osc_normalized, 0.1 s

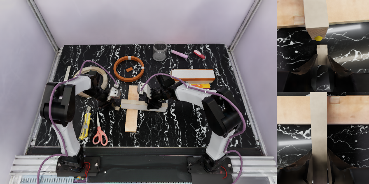R 292 -25 51, 2 71 -70, 100 -4 -1, 22. L 297 156 30, -13 -74 -66, -99 12 6, 20. Camera -174 7 949, 52 2 -85, 1 -100 -2

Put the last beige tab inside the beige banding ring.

[0.000, 0.000, 0.000, 0.000, 0.000, 0.000, 1.00, 0.067, 0.051, 0.075, 0.004, -0.010, 0.072, 1.00]
